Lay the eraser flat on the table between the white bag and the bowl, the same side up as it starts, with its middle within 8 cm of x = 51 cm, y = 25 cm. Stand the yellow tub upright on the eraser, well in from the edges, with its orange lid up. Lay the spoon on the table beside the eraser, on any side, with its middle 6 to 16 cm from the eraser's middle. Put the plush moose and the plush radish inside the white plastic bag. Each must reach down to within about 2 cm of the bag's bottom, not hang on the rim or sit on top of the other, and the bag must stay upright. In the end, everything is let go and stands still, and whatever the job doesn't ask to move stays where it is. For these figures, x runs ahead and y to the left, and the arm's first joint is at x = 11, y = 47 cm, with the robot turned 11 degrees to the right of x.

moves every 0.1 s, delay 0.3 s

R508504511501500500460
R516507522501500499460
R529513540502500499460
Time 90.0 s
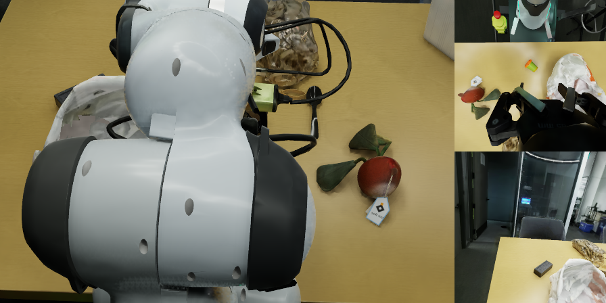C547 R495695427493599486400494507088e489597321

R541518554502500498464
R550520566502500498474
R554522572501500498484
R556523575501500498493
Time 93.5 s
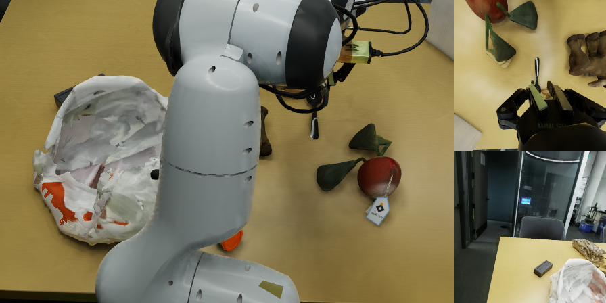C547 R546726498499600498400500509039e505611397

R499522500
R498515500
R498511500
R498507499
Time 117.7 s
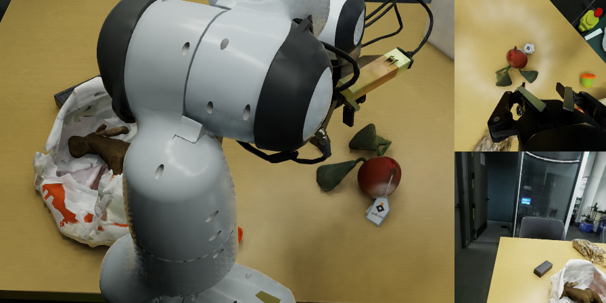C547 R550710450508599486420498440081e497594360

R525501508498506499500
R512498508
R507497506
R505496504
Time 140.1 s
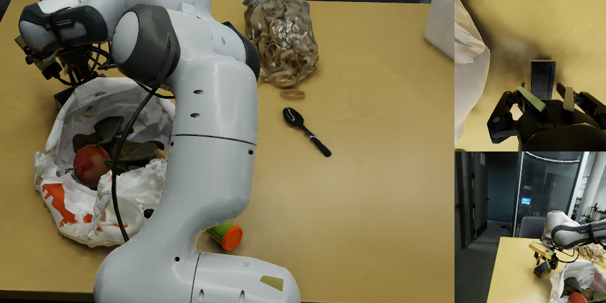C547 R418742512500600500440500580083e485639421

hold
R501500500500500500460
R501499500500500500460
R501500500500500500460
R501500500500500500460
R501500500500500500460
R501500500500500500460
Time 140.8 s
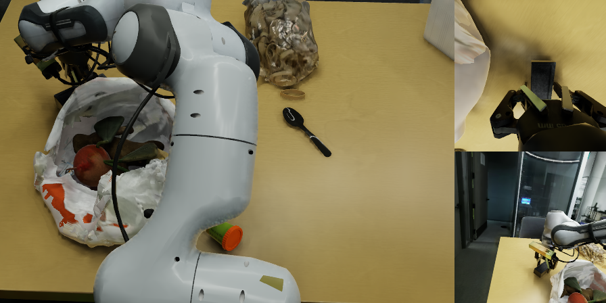C547 R417741512500600500439500580065e485639421

R501495499500500500460
R501490499500500500460
R507479500500498500460
R514470502500496500490
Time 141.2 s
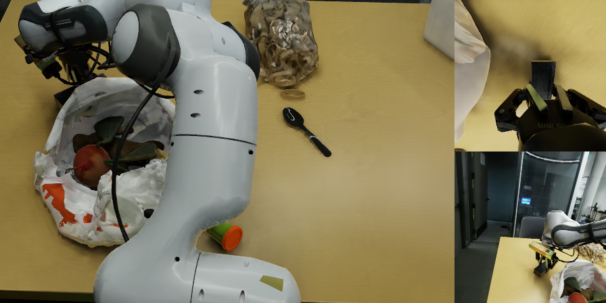C547 R417741512500600500439500580049e486639421

R536465506500490500490
R555464508500485500490
R571470509500480501490
R580478507499477501490
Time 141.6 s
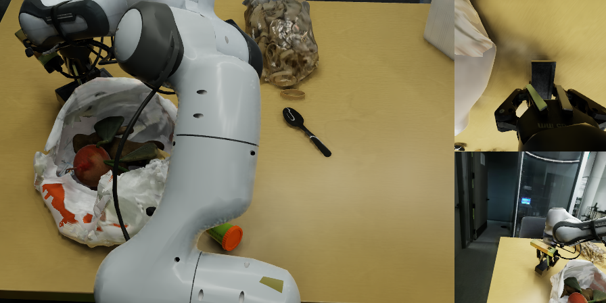C547 R420736513500600500437500578049e488637420

R582484503499475500490e535476481
R581488499499474500490e532477480
R578490492499474500490
R578491486500474500490
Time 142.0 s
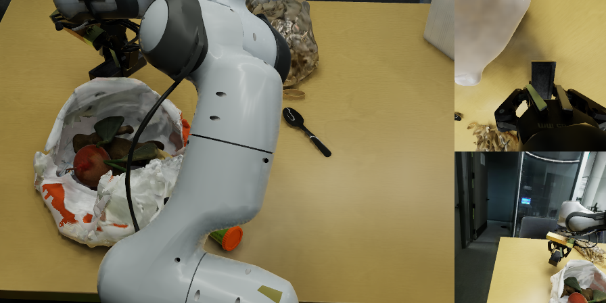C547 R441727519500600501423500564049e497632417

R577493476500474500490
R576495468501474500490
R574498461501474500490
R572500456502474500490e522461452
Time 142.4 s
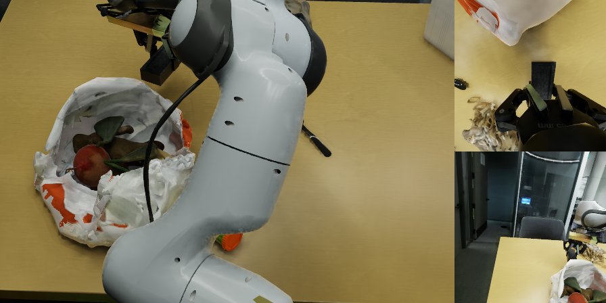C547 R467724520500600499409501541049e508627412

R570501451502474500490e516460449
R569501448502474500490
R565502441502474499490
R562504436502474499490
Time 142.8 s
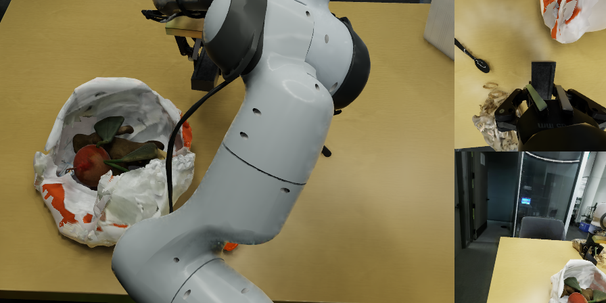C547 R491723512499600498401500515049e519621402

R554508429502474499490
R548510423502474498490
R543512419502475498490e464458446
R541513416502475497490e449458450
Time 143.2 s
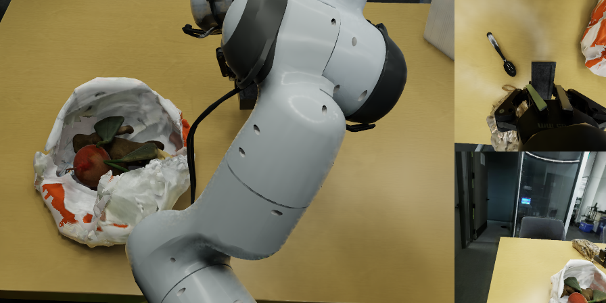C547 R512724498498600498401498488049e524613388

R540520418502477496490
R541526420502478494490
R532531438502484493490
R523532456502489494490
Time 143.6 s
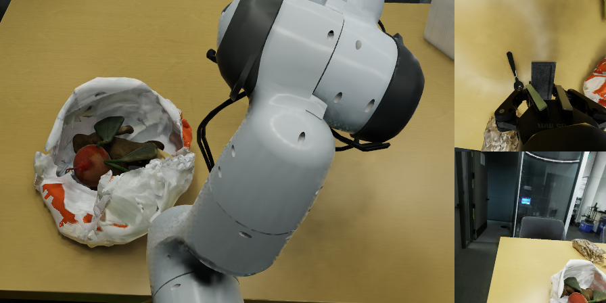C547 R524727477494600499408494461049e522604374

R512527477502494495490
R507521491502497496490
R504515499503499498490
R501512504503501499490
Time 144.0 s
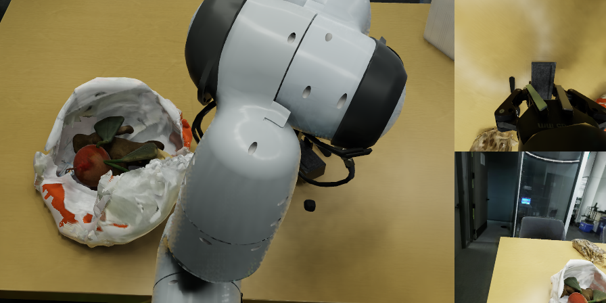C547 R533736459497600498416497446049e516600367

R499508505503502499490
R499506506503503499490
R499504506503503499490
R500503506503503499490
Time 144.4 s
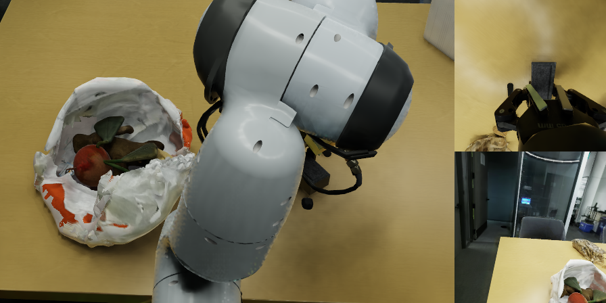C547 R535740456499600497418498443049e518600368

R501502506503503499490
R501502506503503499490
R500502505503502499490
R499502502
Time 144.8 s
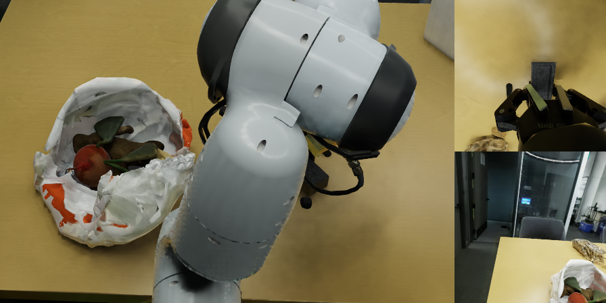C547 R534741457499600497418498443049e519601368

hold
hold
hold
hold
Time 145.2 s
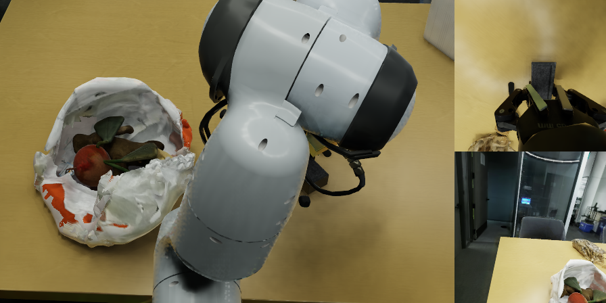C547 R534741458500600500417500445049e519601368

hold
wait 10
R501499500500500500525
R501499500500500500525
R500499500500500500525
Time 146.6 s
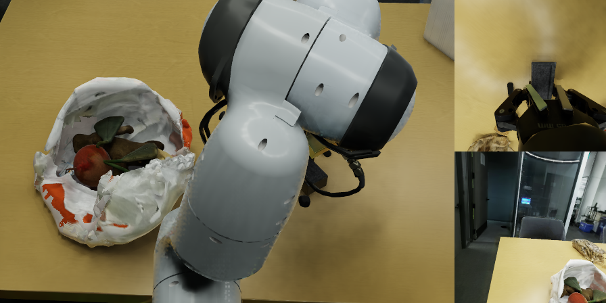C547 R534741458500600500417500445049e519601368

R500500500500500500518
R500493500500500500510
R500487500
R498475497500500502500
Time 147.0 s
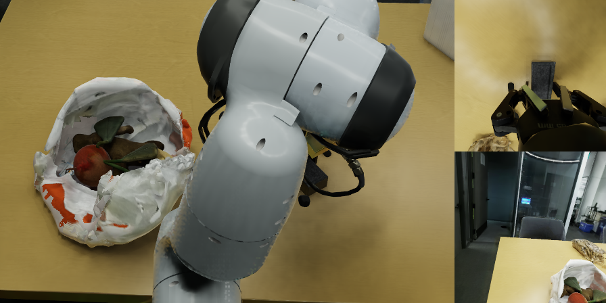C547 R534741458501600500417501445069e518601368

R497467493500499502500
R498472490
R498482475497497500500
R493482471500496501500
